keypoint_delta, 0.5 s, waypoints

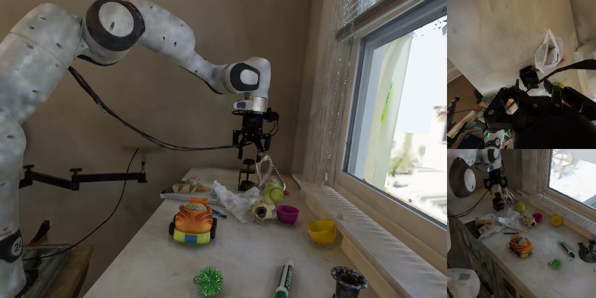R 104 154 893, -1 100 -2, 86 0 -52, 69. Camera 266, 1 14 99, 100 -8 0

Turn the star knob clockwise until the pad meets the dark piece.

R475437491488501513520499493
